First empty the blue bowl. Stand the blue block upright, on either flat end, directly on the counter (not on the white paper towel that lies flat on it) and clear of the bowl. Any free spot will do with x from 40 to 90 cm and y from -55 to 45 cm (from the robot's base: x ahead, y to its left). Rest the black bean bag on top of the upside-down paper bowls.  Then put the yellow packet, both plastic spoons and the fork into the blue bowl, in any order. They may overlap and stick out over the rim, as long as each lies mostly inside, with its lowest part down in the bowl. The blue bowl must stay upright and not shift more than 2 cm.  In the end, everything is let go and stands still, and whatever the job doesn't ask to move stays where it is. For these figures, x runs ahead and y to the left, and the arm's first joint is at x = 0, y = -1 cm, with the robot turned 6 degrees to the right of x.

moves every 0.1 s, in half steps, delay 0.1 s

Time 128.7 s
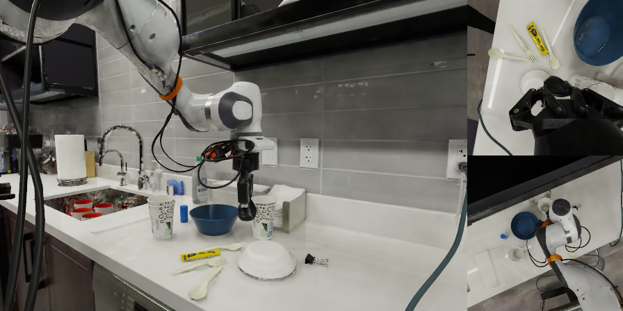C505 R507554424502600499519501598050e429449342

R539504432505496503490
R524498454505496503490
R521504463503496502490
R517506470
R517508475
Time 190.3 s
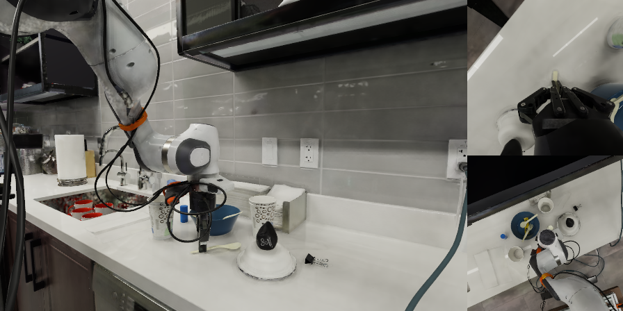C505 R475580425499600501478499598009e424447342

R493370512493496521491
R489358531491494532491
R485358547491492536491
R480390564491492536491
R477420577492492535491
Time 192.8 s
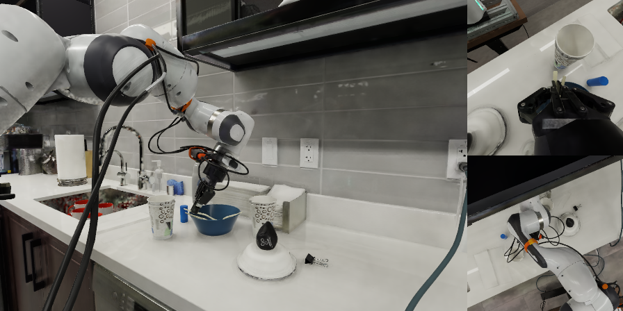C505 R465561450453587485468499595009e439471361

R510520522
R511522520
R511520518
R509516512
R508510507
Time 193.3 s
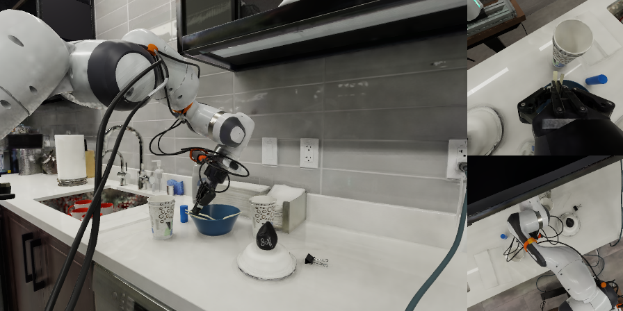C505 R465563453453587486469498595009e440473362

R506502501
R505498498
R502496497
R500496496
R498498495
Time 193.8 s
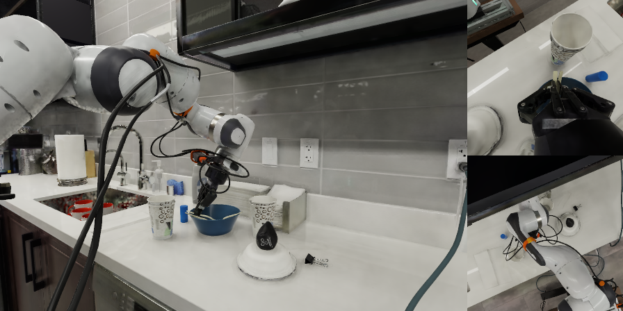C505 R467564454454588486470499595009e440474363

R498498495
R498498495
R498498495
R498498496
R498498496
R496498495
R498498496
R498498496
R498498495
R498498495
R498498495
R498498495500498500525
R498498496500498500525
R498500496500498500524
R498500496500498500515
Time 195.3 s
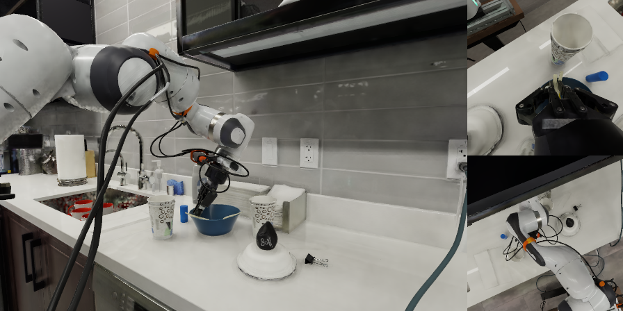C505 R467564453454588486470500595023e440474363

R499500497500498500507
hold
hold
hold
hold
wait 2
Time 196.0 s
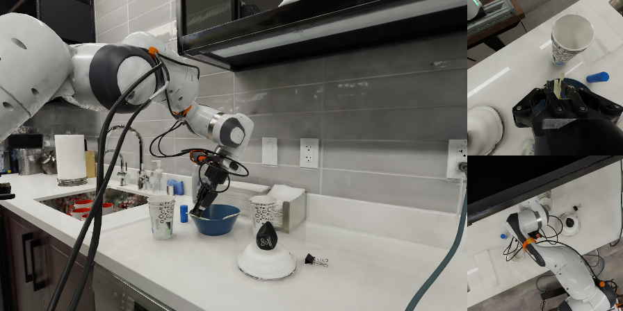C505 R466564453455588486470500595034e440473363

hold
R505476503500500500540
R511450504501500498540
R518422505505500487540
R523402504509502473540
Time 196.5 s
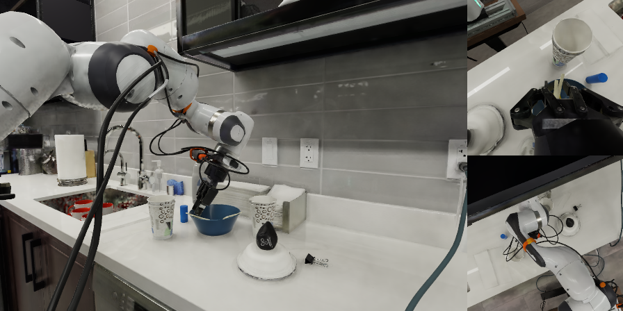C505 R467561453455588485469500595049e439472362

R525404489511502465535
R520414472511504460526
R515416462509506468518
R511412456506506478509
R506440469505508487500
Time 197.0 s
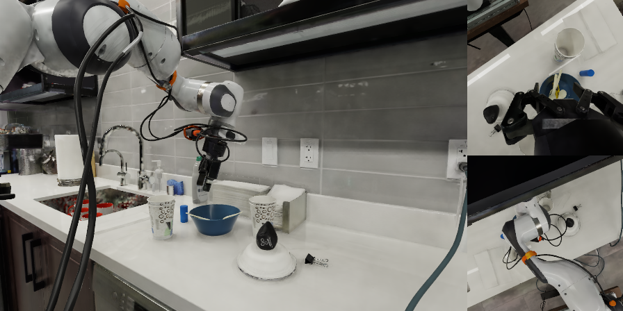C505 R471544451471595490467500594088e432460356

R504470484502508492500
R503498495502506497500
R502512504501506498500
R502516508
R505512512501506498500
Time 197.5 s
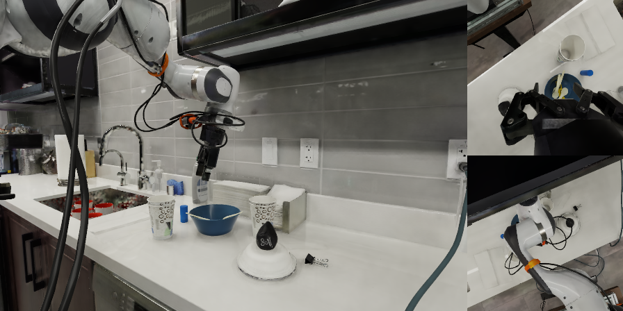C505 R472535446476597491467500594089e428454350

R503506511
R503502511
R502502508
R501502507
R501502507
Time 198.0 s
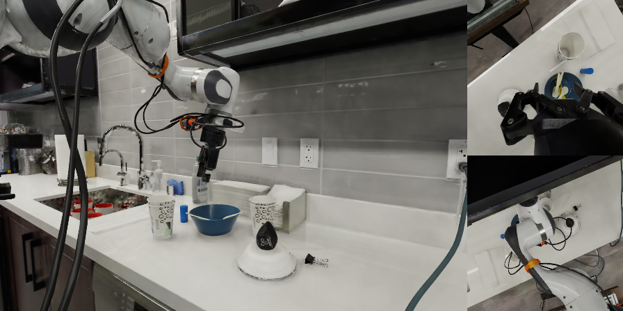C505 R472537446476597492470500595089e428454350

R500502504
R500500504
R502498504
R502496504
R502496504
hold
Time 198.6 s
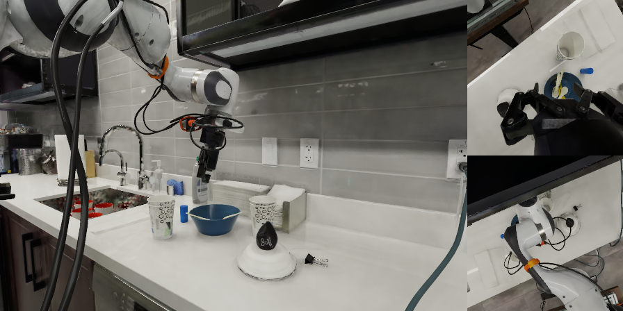C505 R472537447476597492470500595089e428454350

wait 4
R498500496
R498500495
R498500495
R498500495
R498500496
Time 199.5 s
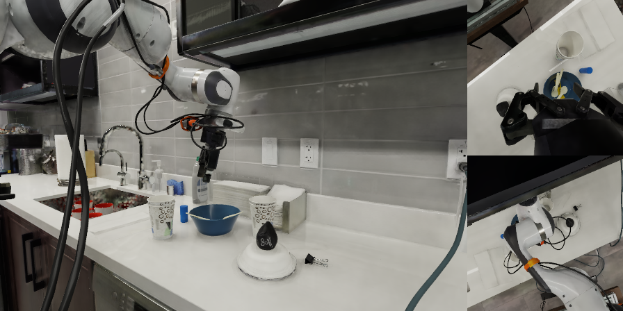C505 R472537447476597492470500595089e429454350

R499498497
hold
hold
hold
hold
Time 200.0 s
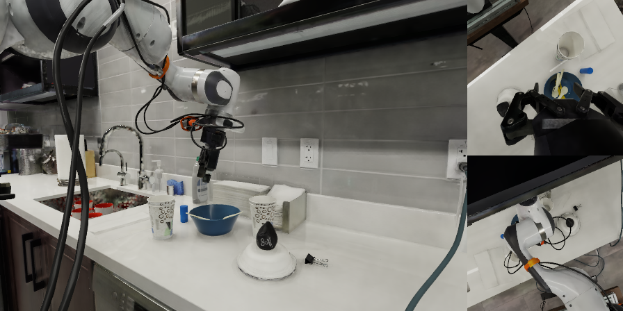C505 R472537447476597492470500595089e429454350

hold
hold
hold
hold
hold
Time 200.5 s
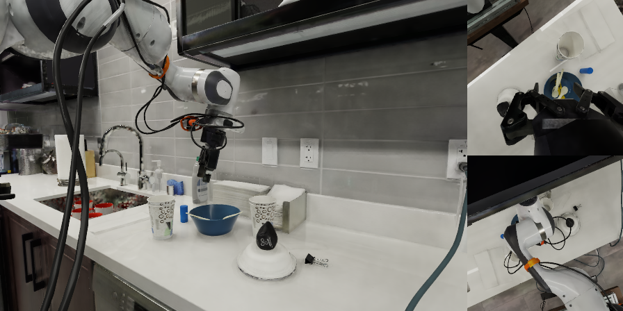C505 R472537447476597492470500595089e429454350

hold
hold
hold
hold
hold
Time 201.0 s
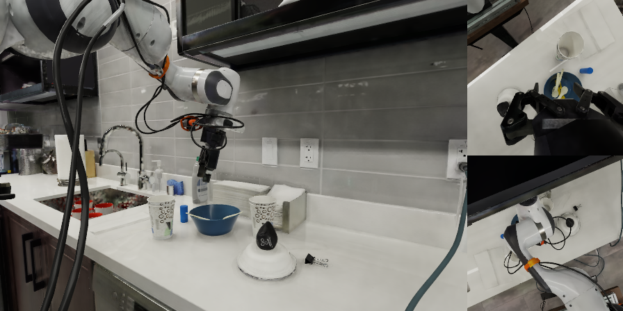C505 R472537447476597492470500595089e429454350

done
